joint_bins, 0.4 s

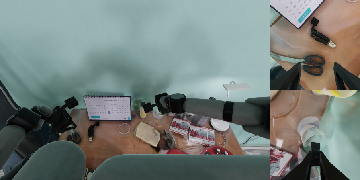R joints -36 32 -70 -93 -38 40 -45, 516 -84 103, 37 1 -93, 89 30 35, 13. L joints 39 65 38 -131 10 41 -62, 388 361 152, 28 -32 -91, -74 -67 0, 51. Torso joints 617. Base. Camera 63 61 714, 69 0 -72, 0 -100 0

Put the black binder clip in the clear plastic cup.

114 118 121 154 112 97 116 22 128 128 128 128 128 128 128 147 128 128 128 128
